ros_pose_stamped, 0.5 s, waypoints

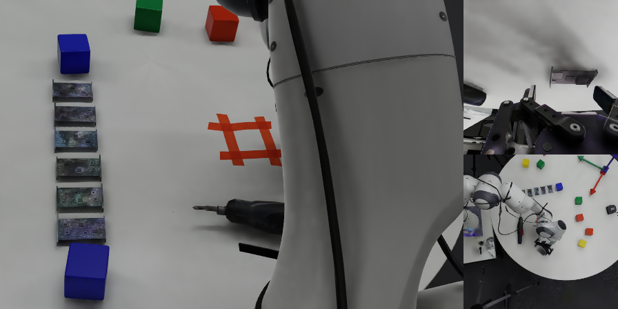R 505 -307 23, -46 -33 -82, 64 -77 -5, 84. Camera -121 205 701, 65 -27 -71, -19 -96 20
pose: {position: {x: 0.5054, y: -0.3067, z: 0.0232}, orientation: {x: 0.895, y: 0.332, z: -0.285, w: 0.080}}
gripper: {position: 0.0843}

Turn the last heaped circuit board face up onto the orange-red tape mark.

pose: {position: {x: 0.5157, y: -0.3111, z: 0.0137}, orientation: {x: 0.895, y: 0.336, z: -0.279, w: 0.086}}
gripper: {position: 0.0804}
